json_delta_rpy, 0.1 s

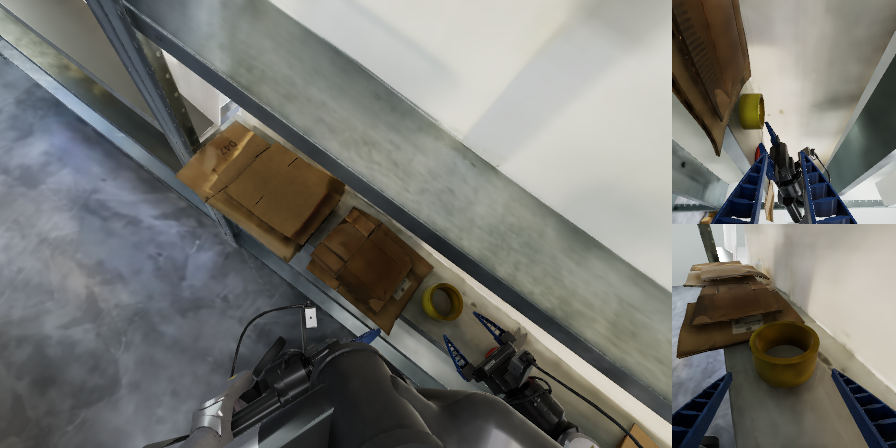R 282 -10 46, 35 88 -31, 93 -37 0, 99. L 124 178 101, 91 -41 0, 0 0 100, 32. Camera 8 333 735, 38 8 -92, 59 -79 18

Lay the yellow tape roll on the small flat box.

{"right": {"position": {"x": 5.9, "y": 10.6, "z": -5.2}, "grip": 0.99}, "left": {"grip": 0.32}}
